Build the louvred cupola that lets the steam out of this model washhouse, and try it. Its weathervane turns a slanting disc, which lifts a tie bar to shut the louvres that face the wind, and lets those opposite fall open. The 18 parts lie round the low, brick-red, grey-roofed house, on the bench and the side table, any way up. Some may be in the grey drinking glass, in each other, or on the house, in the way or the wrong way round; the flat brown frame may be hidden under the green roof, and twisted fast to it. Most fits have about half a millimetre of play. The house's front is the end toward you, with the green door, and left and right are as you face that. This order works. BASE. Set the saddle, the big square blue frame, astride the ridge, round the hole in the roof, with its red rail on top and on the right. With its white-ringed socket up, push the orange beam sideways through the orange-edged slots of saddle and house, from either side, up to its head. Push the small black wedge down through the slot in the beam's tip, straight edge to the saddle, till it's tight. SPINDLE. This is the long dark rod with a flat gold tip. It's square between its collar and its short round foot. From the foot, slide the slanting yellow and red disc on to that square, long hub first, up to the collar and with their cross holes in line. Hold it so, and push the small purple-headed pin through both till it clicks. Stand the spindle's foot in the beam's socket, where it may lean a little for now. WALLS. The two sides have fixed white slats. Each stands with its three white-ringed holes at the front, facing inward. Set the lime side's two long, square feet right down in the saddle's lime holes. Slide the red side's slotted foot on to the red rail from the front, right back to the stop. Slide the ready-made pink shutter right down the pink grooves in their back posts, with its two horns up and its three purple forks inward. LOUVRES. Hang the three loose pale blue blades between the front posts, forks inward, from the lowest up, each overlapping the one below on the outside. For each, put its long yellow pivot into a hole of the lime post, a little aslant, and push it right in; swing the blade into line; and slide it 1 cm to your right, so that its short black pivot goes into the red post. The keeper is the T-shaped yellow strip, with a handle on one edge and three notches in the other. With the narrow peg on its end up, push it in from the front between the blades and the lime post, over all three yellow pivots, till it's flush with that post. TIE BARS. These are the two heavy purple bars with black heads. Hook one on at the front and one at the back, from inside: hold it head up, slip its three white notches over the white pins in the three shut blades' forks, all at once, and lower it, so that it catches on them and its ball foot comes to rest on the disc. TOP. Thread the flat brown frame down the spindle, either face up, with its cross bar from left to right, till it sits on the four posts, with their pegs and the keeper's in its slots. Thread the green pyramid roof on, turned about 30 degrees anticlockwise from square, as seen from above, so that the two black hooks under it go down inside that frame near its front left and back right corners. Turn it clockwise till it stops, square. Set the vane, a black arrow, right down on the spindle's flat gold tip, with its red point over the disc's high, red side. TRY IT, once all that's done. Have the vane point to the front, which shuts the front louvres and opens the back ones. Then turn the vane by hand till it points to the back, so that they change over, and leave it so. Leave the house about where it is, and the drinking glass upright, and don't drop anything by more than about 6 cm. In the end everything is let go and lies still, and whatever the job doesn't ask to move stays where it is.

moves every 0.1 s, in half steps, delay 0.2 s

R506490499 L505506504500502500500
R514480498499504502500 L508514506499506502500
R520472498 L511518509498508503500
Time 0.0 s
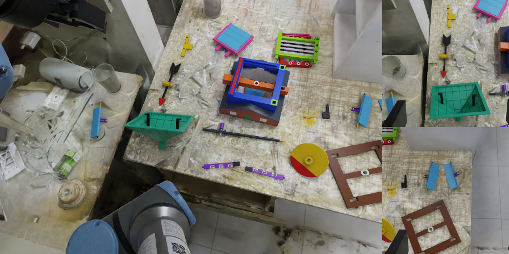C565 R641585293509589545597501478087 L446579340508587549597504477087

R520472498498506503500 L509520507498508503500
R517472498 L509518507499506502500
R517472498499506502500 L509518507499506502500
R517472498500506503500 L511516509499508502500
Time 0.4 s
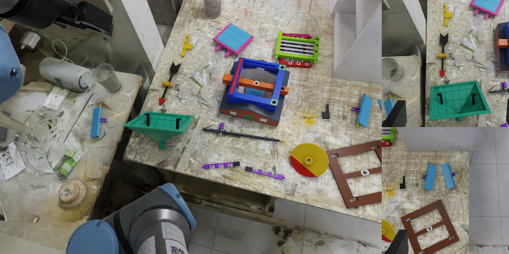C565 R645580292509590544597503475087 L448582341509588547596505472087

R517472498499506504500 L511516509498508503500
R517470498499506504500 L509516507499508502500
R517470498 L509518507499506502500
R518470499499506502500 L509518507499506502500
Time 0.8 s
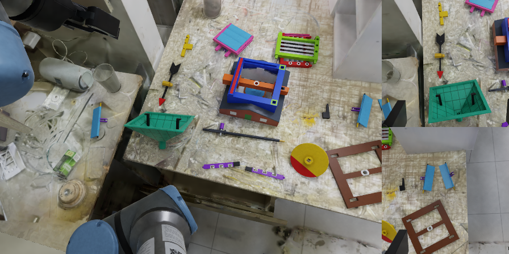C565 R648575292509590543596504472087 L450585343510588546595506468087

R518472499499506502500 L512516507498506503500
R513478503498508503493 L512520507498508503493
R506484505496510505493 L514524511498510503493
R501488508495510506493 L516528512499512504493
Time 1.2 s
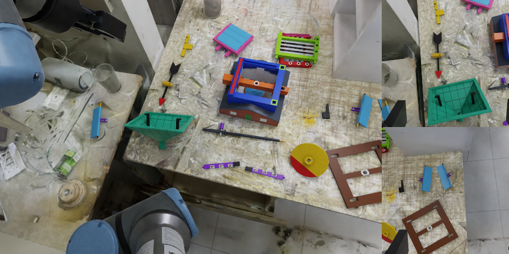C565 R651570292509590542595505468087 L452588344511589545593507464087

R501488508496512505500 L516526512499512504500
R501490508496512505500 L515526510498510503500
R501492506498508503500 L509518507499506502500
R491502511498508506495 L511520509499506502500
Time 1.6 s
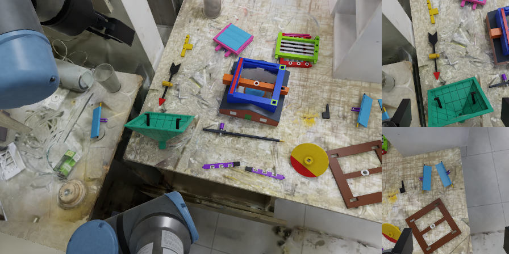C565 R651568293509592539592508461080 L455593346512589543590509457080

R484510513498510506495 L511520509499508502500
R478516518497514508495 L517524511498512503500
R479518517495512506500 L514524511498512503500
R479518517495512506500 L516526512498510503500
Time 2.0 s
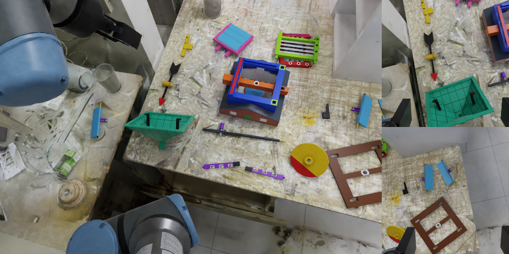C565 R649569296508593537589510455075 L457596347513590542588509453080

R482516513496510505500 L511522509498508503500
R482516513496510505495 L512520507498508503493
R480518512496510505495 L509518507498508503493
R479520514496510505495 L511518509499508502493
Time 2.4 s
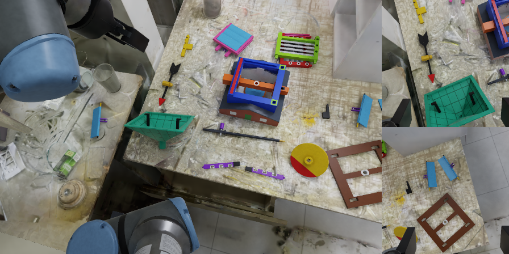C565 R645572298507594534585512449075 L460600349514591539585510448080

R479522514496510505500 L511518509500508503500
R479518514499510504500 L512520507500508503500
R478518515499510504500 L514520508498508503500
R479518514498510506500 L511520509498508503500
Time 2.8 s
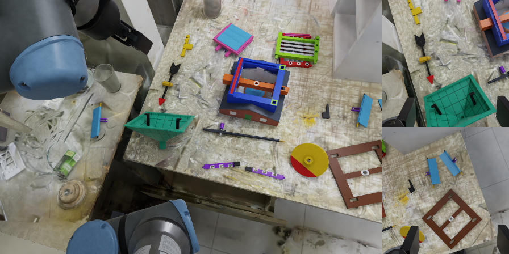C565 R641576301506595531581514443070 L462604351514591539582511443073

R484514510498506503500 L508512506
R485516509498506503495 L507512508499506502500
R483518512498506503495 L509514507499506502500
R479520514496510505495 L511518509499508502500
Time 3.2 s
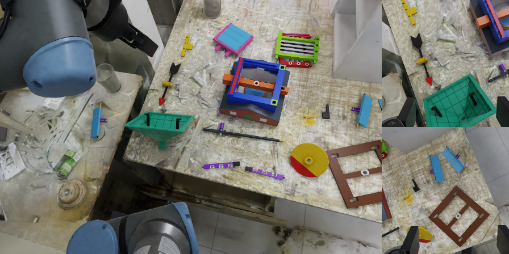C565 R638579303505595530578515439070 L464606352514592537579511440073

R479520514498508503500 L511518509500506503500
R479522514498508503500 L509520507498508503500
R479520514498508503500 L511518509498508503500
R479520514496510505500 L512518507499508502500
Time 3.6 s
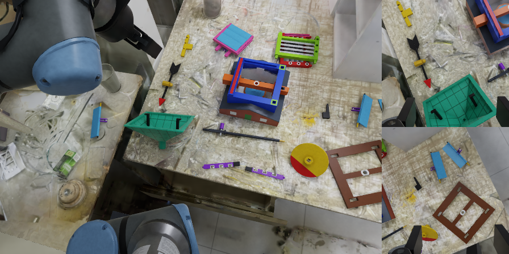C565 R634583306504596528574516435065 L466610353515592535576512437073

R483518512498508503500 L509514507499506502500
R481520511498506503500 L509516507499506502494
R480520512499506504500 L509516507498506503494
R479520514499508504500 L511516509500508503494
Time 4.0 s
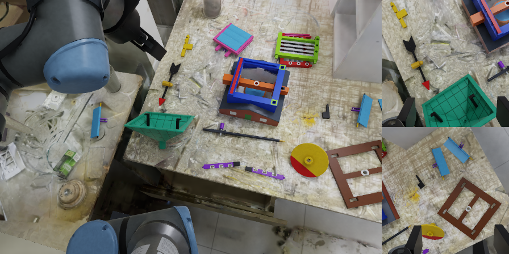C565 R630586308503597526570516431065 L467613355515593533573512433073

R479520514499508504500 L511518506499508502500
R479522514498508503500 L511518509499508502500
R480522512496508505500 L512518507498508503500
R479522514496508505500 L511518509498508503500
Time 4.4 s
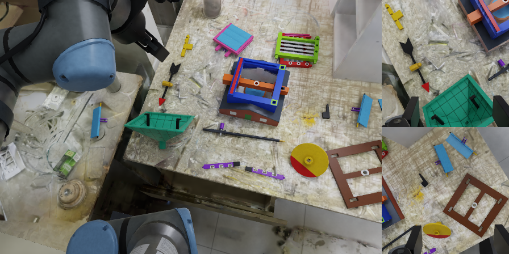C565 R626590310502597525566517427065 L469616356516593532570512430067

R481518511498506503500 L509514507499506502500
R480520512498506503493 L508514509499506502500
R481520511498508503493 L511514509500506503500
R479522514498508503493 L511518509499508502500
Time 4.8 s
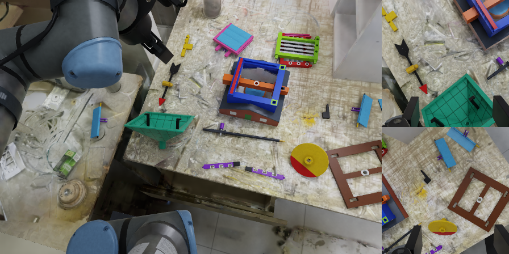C565 R623593312501597523562517424065 L471619357516594531567513427067

R479522514498508503500 L511518509499508502500
R479522514498506503500 L511518509499508502500
R480522512498508503500 L512518507499508504500
R480522512499508504500 L511518509498508503500
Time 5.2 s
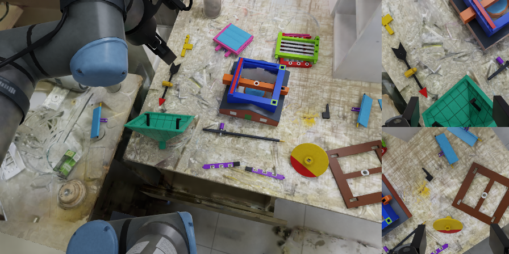C565 R619597315500598521558517420058 L473622359516594529563513424067

R481518511499506504500 L508516506499506502500
R481518511498506503500 L509514507499506502495
R480520512498506503500 L512514507500506503495
R479524514498508503500 L512518507498508503495
